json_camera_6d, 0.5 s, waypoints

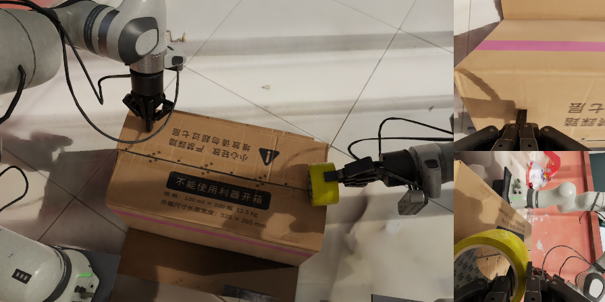R 227 60 830, -98 16 14, -19 -38 -90, 16. L -199 -64 973, -9 75 65, 98 19 -8, 0. Camera 1151, 0 -41 -91
{"right": {"position": [0.227, 0.060, 0.830], "rotation": [0.087, 0.911, -0.404, -0.194, -0.382, -0.904], "gripper": 0.016}, "left": {"position": [-0.199, -0.064, 0.973], "rotation": [0.189, -0.628, 0.755, 0.978, 0.194, -0.084], "gripper": 0.000}}

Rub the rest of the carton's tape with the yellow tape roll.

{"right": {"position": [0.245, 0.066, 0.835], "rotation": [0.134, 0.908, -0.398, -0.207, -0.367, -0.907], "gripper": 0.000}, "left": {"position": [-0.201, -0.062, 0.977], "rotation": [0.188, -0.628, 0.756, 0.978, 0.193, -0.082], "gripper": 0.000}}
